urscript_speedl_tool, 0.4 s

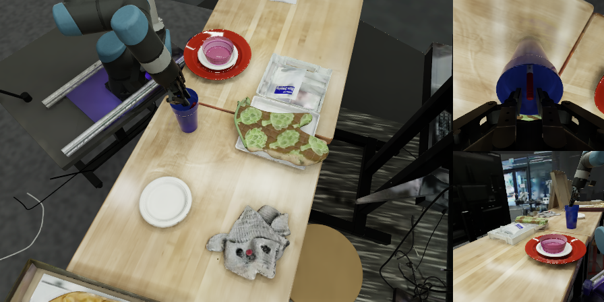R -125 742 559, 32 95 -1, 1 0 100, 21. Camera 900, 0 89 46, 100 0 0

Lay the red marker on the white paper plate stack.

speedl(in_tool([0.001, 0.000, 0.038, -0.02, -0.01, -0.01]), a=5)
rq_move(212)
